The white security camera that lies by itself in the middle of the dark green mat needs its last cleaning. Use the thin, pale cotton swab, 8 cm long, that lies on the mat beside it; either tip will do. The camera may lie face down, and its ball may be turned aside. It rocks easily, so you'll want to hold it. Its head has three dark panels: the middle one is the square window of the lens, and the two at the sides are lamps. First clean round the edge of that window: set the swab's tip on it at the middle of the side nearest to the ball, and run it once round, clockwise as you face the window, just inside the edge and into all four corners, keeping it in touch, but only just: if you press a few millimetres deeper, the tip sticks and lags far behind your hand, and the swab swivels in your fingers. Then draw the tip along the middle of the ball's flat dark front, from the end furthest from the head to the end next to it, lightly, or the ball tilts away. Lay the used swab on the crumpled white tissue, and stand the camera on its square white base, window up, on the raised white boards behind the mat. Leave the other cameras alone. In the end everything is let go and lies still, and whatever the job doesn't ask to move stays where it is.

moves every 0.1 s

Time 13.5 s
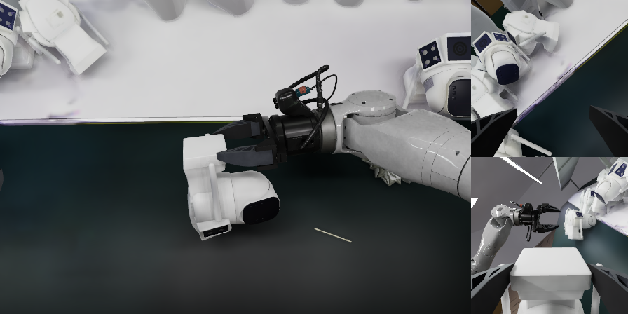C571 R486666308401498485488571570076e586617269 L389668308506570571573546449090e404640187

L515502546504515533500e458476523
L522500543506518534500e459472525
L529500538507520533500e461468526
L534500531509522532500e464465527
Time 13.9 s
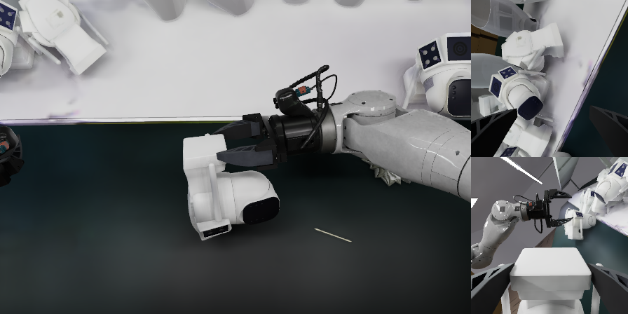C571 R486666308401498485488571570076e586617269 L397668325491562578529576442090e389629196

L539501522510524531500e468462526
L543504512510526529500e472461526
L545507502509528526500e476460526
L544510492508528523500e480460525
